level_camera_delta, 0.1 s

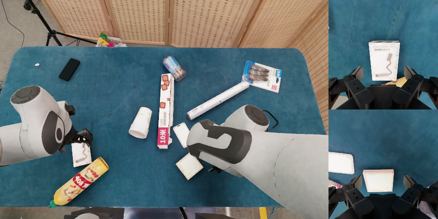R 152 804 118, -26 95 -19, 59 0 -81, 85. L -319 792 158, 5 98 -21, 97 0 25, 85. Camera 853, 1 93 37, 100 -1 0

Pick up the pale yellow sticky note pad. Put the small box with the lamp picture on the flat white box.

R481499500500498499500 L500500500500500500500
